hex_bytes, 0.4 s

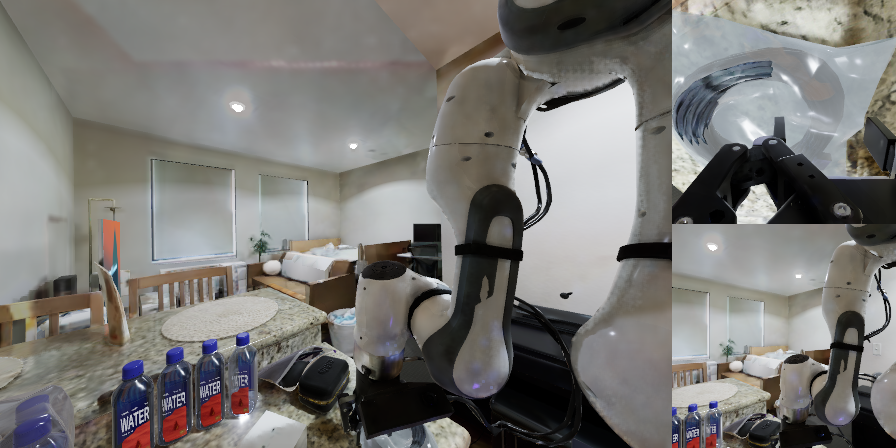R 62 406 417, -4 98 21, -97 1 -23, 61. Camera 445, 0 -1 100, 100 2 0

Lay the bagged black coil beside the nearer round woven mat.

81680C8467FD7F67F64E2
